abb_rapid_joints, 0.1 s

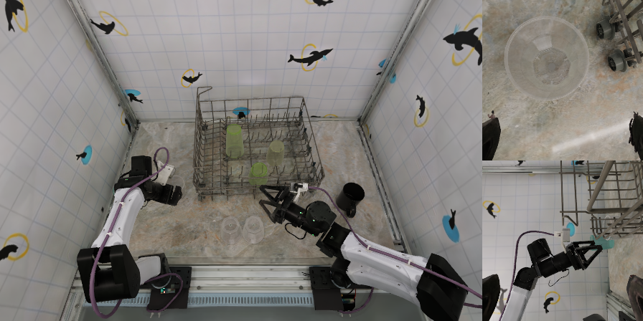R joints 50 50 16 32 -6 91, 200 -42 242, 56 83 -3, -2 -2 -100, 95. L joints 5 69 50 -48 11 21, 271 300 134, 40 -16 -90, -30 -95 3, 95. Camera -171 15 971, 57 2 -82, 0 -100 -2
T_ROB_R: MoveAbsJ [50.0,49.9,16.4,32.1,-6.2,90.8], vmax, fine, tool0;
T_ROB_R: g_MoveTo 95.4;
T_ROB_L: MoveAbsJ [5.1,69.0,49.8,-47.9,11.3,21.1], vmax, fine, tool0;
T_ROB_L: g_MoveTo 94.6;

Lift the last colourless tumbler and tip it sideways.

T_ROB_L: MoveAbsJ [6.2,69.8,51.5,-45.3,11.1,20.8], vmax, fine, tool0;
T_ROB_L: g_MoveTo 95.8;
